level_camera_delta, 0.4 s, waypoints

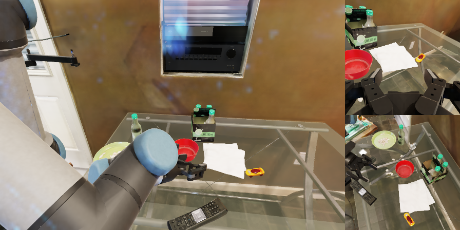R 63 392 380, 71 42 56, 67 -20 -71, 72. Camera 549, 0 50 86, 100 1 0

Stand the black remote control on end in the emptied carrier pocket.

R445585378491545553499
